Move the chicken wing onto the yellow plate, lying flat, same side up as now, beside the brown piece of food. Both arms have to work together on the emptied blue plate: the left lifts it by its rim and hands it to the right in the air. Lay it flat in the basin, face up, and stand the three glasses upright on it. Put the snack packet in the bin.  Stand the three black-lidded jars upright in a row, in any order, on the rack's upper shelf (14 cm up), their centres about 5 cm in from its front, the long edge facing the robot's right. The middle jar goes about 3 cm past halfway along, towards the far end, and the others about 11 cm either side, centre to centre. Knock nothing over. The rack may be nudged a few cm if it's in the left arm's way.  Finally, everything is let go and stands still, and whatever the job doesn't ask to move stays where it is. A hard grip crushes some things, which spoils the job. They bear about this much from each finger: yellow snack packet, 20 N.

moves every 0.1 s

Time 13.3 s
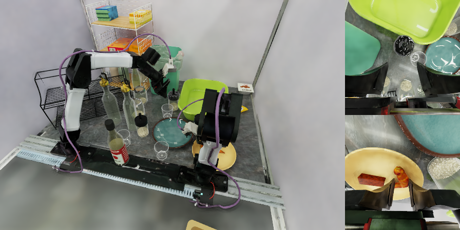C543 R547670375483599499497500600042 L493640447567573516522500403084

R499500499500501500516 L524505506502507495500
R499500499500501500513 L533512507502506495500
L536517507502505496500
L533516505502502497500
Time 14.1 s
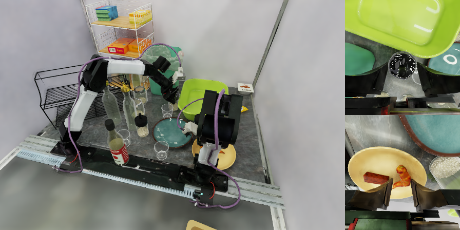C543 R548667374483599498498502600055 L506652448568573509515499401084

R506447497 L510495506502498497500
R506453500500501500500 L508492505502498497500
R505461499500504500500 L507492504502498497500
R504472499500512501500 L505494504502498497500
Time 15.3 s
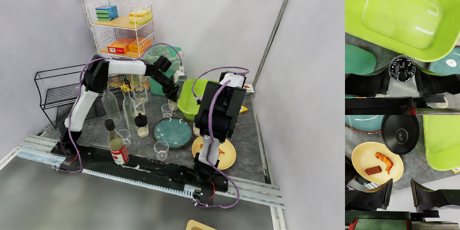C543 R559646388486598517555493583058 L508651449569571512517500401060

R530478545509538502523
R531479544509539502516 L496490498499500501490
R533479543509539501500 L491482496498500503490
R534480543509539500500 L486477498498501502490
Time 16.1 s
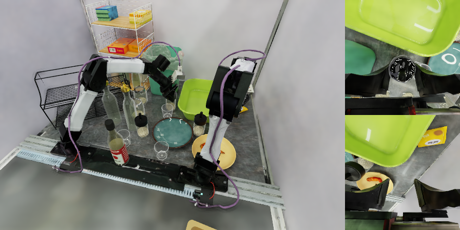C543 R576639410500595532596491527078 L503651448566574510517497402060

R540485541510541497500 L450457501498503500490
R540486543511540497500 L458448503500503498490
R541487543511541497500 L464445501502504496490
R540490542511541497500 L474452500502503496490
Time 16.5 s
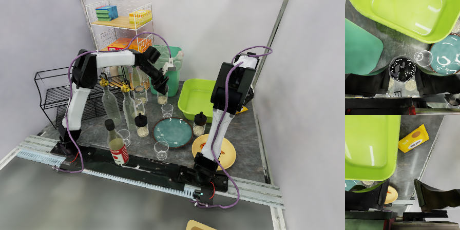C543 R584639421511593535599491492078 L492641453566574511519498402060

R540491542511541496500 L483458501503503496490
R540494542511541496500 L489467500502502497490
R540496542511540496500 L493472499502503497490
R539499541511540497500 L494474498502503497490
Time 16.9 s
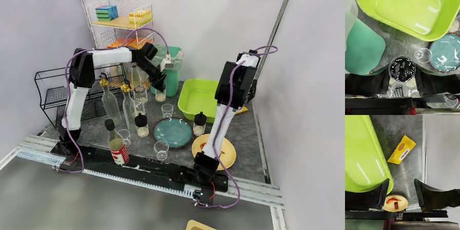C543 R593641431523592533590493458078 L489638453567574512519498402060

R537501540510540497500 L494476497501503497490
R535504537510539496500 L495475498501503497490
R532505534509539496500 L495475498502503497490
R526506527508535496500 L496477499502502496490
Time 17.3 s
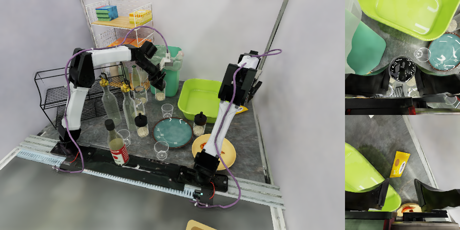C543 R601646442533590529571497429078 L489635453567573511518498402060

R523505524508532495500 L497483498502502497490
R519503519508526494500 L498489497
R516500518508522494500 L500497498
R511502512505514494500 L501503499
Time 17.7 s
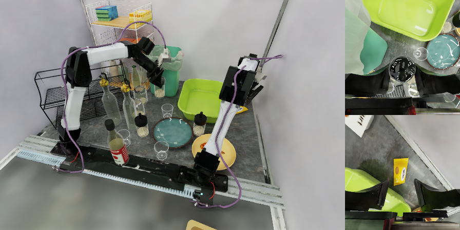C543 R604652445538589523552500415078 L488630453570571511516500401060

R507505509503508495500 L501506500
R506502507502504495500 L501505501
R506501505501503495500 L501505501
R506498506501502495500 L501505501
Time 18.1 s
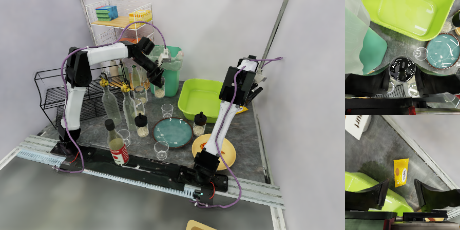C543 R604653445539589523549501413078 L488630452569571511516500401060

R507496506501502495500 L501505501
R506496506501502495500 L501505501
R507496506501502495500 L501504501
R506496506502502495500 L501504501
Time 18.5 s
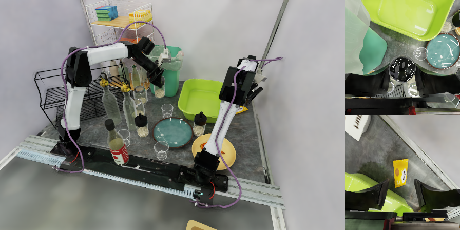C543 R605654445540589522548500412078 L488630452569571511516500401060

R505496506502501496500 L501504501
R504495505502501497500 L501504501
R503496503 L501504501
R502497501 L501504501
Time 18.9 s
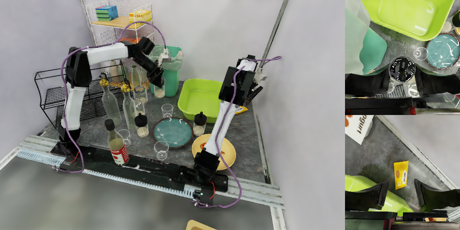C543 R606653446543587522547499412078 L488630452570571511516500401060

R501497501 L501504501
L500504501
L500504501
L500504501
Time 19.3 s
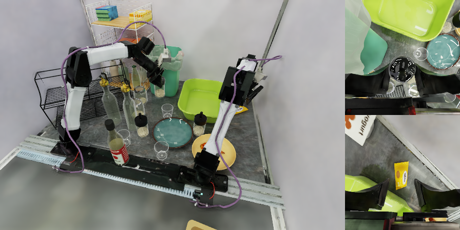C543 R606652447544587523547499412078 L488630453570571511516500401060

L500504500
L499504500
hold
hold
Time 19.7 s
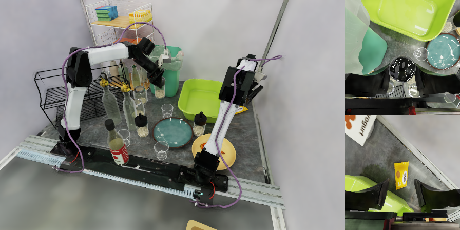C543 R606652447544587523547499412078 L488631453569571511516500401060

hold
R502513503501501500500 L487497496497494503490
R505525507502502499500 L475493493495489505490
R507536508 L464481491495484505490
R507546506 L454463490496481504490
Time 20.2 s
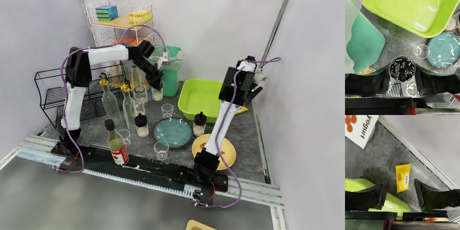C543 R607657449545586524547501412078 L484634452565575512523496403060

R507546502498501501500 L446440489499478502490
R507540501 L441427488501476500490
R506531498499501501500 L437425485501474499490
R506526495498501501500 L434430484501473500490
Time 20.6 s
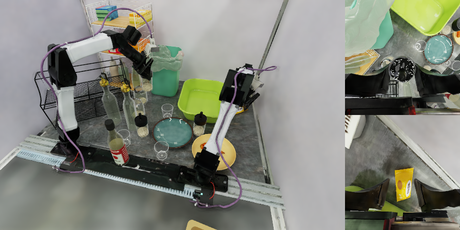C543 R608667450544587523547500411078 L470615450562574527543498410060

R505519494 L430443484500473500490
R505515494 L427452486499472501490
R504511494 L423462489500472500490
R504508494 L420471490500473501490
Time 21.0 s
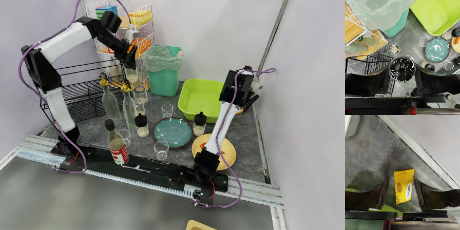C543 R608669450543587522546499411078 L450601448554572543564498423060

R504507494 L418485491500474501490
R504507494 L418496491499475502490
R503507494499500500495 L420505491499476502490
R501506495499500500495 L423508491500477502490
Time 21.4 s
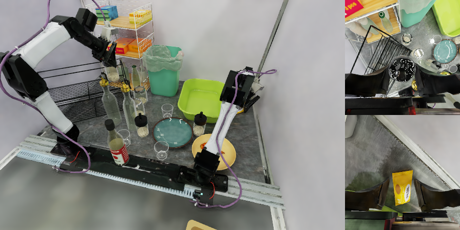C543 R609670449544587522545500411075 L425599447541573555581499441060

R500503497499500500490 L430508490502479501490
R498503496499500501490 L435507490503480501490
R498503496499499501490 L444504494505480500490
R497503496498499501490 L451503498507479500490
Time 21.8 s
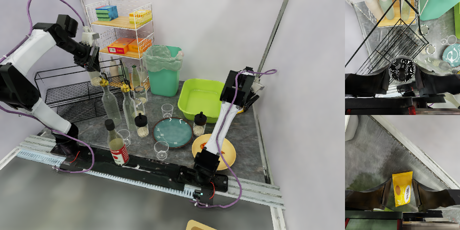C543 R610670450545587522545500411063 L405604443527573562592499461060

R496503496498499502490 L466503501507482500490
R496503496498499502490 L478503502506484500490
R496503496498499502490 L489508504506489500490
R496503496498499502490 L495514506506494500490
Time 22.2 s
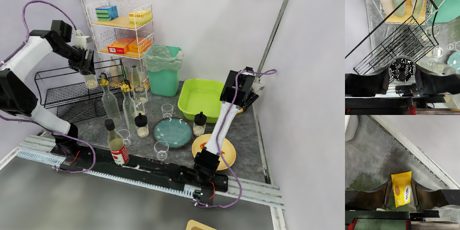C543 R610670450545586523545500411056 L399608442519572567596500472060

R496503496498499502490 L496520504505496500490
R496503496498499502495 L497521504504497500490
R496503496498499502495 L499514502504498500490
R496503496498499502495 L501508501503500500490
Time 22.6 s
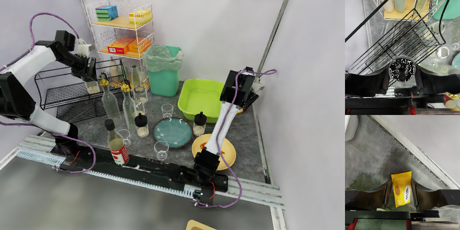C543 R610670450545586523545500411055 L399616442519572567596500473060

R496490495498499502505 L500503500
R495476493497498502500 L499503500
R499466490497498503500 L499503500
R504456488498498502500 L499503499
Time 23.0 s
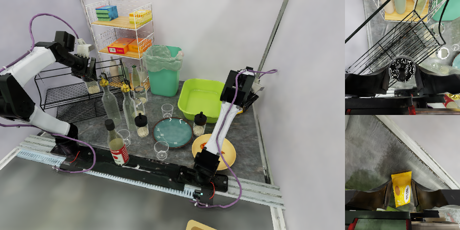C543 R608669446541589518546497411055 L399616442519571568596500473060

R511446494 L499503499
R515440499505499497500 L499503499
R514443507507500495500 L499503499
R512450512508500494500 L499503499
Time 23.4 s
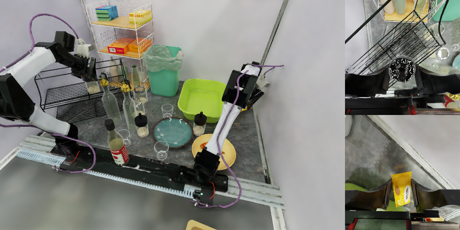C543 R611661443539590517546496411055 L399616442519570569596501473060

R508460513508500494500 L499503499
R507468512507500495500 L499503499
R506475510506500495500 L499503499
R506475511506500495500 L499503499
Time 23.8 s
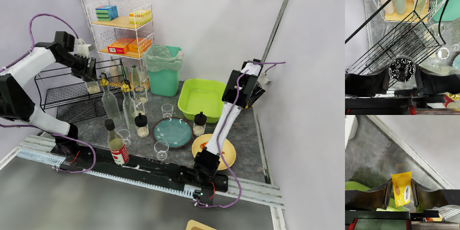C543 R611658443539590517546496411055 L399616442519570569596501473060

R507475512507500495500 L499503499
R507475512507500495500 L500503499
R507477512507500495500 L499503499
R505482509505500496500 L500503499
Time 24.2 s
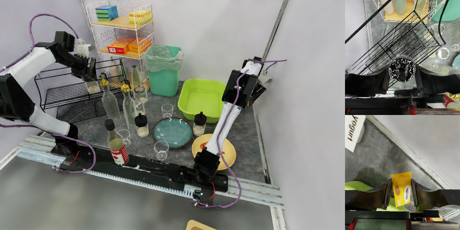C543 R612656445541589519546498411056 L399616442519570569596501473060

R503486506504500497500 L499503499
R502488505503500497500 L500503499
R501491504502500498500 L500503499
R501493502 L500503499
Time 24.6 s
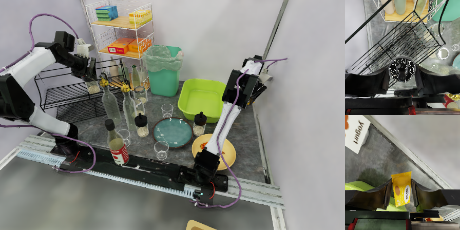C543 R613654446542588521546499411056 L399616442519570569596501473060

R501494501 L500503499
R500497500 L500503499
L501503499
L501502499
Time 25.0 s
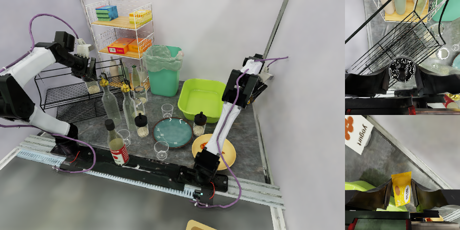C543 R613652446543588522546500411056 L399616442519570569596501473060

R501502499 L500503499
R500502499 L500503499
L500502499
L501502499
L500503499
L500503499
L500502499
L500502499
L500502499
L500502499498500500524
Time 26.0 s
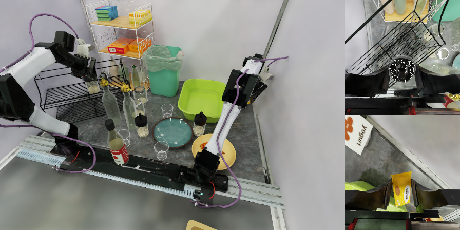C543 R613652446543587522546499411056 L399616442519570569596501473061

L500502499498500500524
L500502499499500500522
L500496498
L500492499
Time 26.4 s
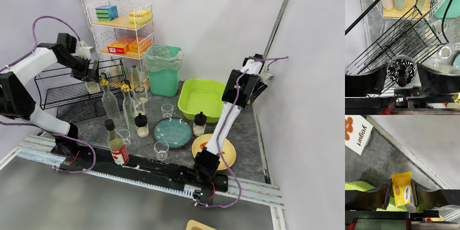C543 R613652446543587522546499411056 L399619442519573566596500473083

L500491499
L500492499
L498485487500501500500
L496478475497501500500
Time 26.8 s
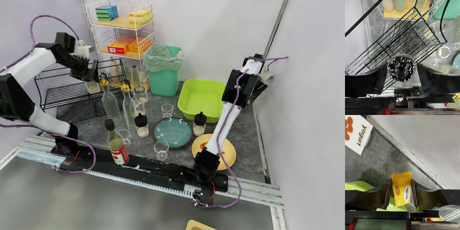C543 R613652446543587522546499411056 L398617440519572566596500473083

L494467462496503500500
L494458455497504500500
L495455452498505499500
L497456451498506498500
